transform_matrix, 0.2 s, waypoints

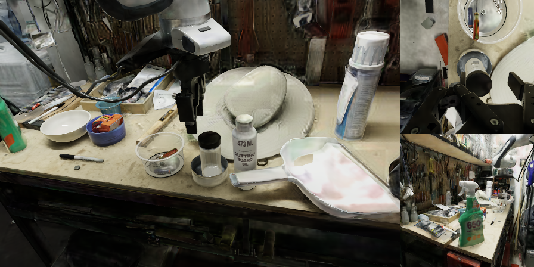R 449 -458 143, 2 1 -100, 100 7 2, 65. Camera -25 -627 449, 79 27 -56, 27 -96 -8
matrix: -0.075 0.997 0.016 0.449 0.997 0.074 0.014 -0.458 0.013 0.017 -1.000 0.143; gripper: 0.065

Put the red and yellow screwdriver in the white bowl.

matrix: -0.023 1.000 -0.002 0.437 1.000 0.023 0.000 -0.412 0.000 -0.002 -1.000 0.138; gripper: 0.025
